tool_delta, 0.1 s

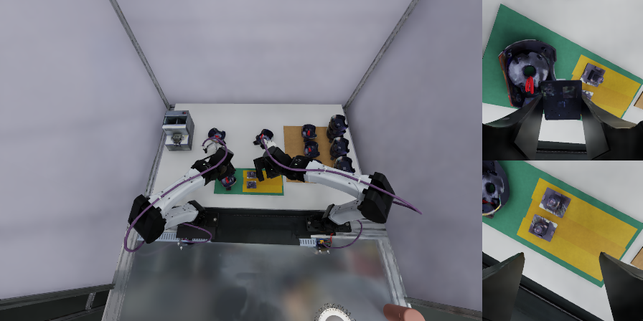R 85 827 381, -38 78 49, 89 17 41, 85. L -88 852 401, 11 82 57, 84 -39 39, 40. Camera 966, -3 88 47, 100 3 0

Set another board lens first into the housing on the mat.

R515498500493510488502 L491471525524497508488
